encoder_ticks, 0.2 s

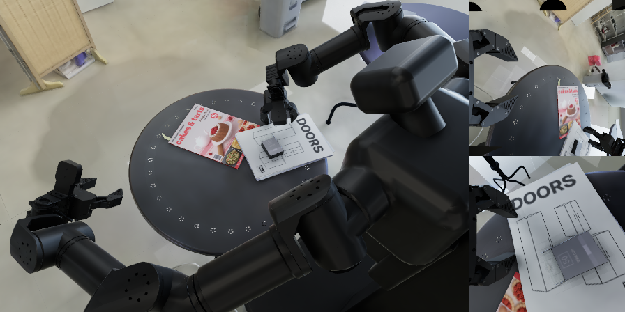R joints -83 -37 112 -92 11 15 79, 449 -198 13, -3 -28 -96, 66 71 -23, 78. L joints -46 65 -44 -55 29 -3 -69, 539 444 139, 41 -58 -71, -88 -46 -13, 76. Camera -59 484 981, 43 -38 -82, -66 -75 0
1109,1632,3319,1000,2177,2220,2945,78,1522,2785,1544,1419,2376,2009,1259,76

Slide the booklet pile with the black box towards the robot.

1114,1608,3318,936,2177,2293,2952,77,1522,2785,1544,1419,2376,2009,1259,76
